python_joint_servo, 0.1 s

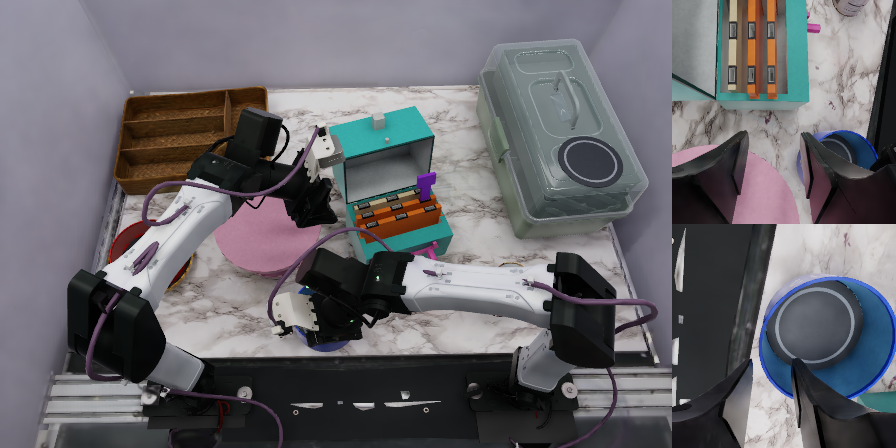R joints 72 94 70 -39 -13 -30, 93 54 105, -10 49 -87, 97 25 3, 30. L joints -26 86 76 -37 44 25, 288 52 221, 14 -83 -53, -95 -26 17, 41. Camera -156 38 956, 48 0 -88, -1 -100 -1
right.servo_j([1.252, 1.647, 1.227, -0.682, -0.235, -0.531])
right.gripper.move(0.030)
left.servo_j([-0.454, 1.499, 1.318, -0.639, 0.773, 0.443])
left.gripper.move(0.041)

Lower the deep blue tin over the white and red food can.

right.servo_j([1.262, 1.651, 1.203, -0.682, -0.255, -0.548])
left.servo_j([-0.453, 1.507, 1.319, -0.645, 0.767, 0.440])
left.gripper.move(0.042)
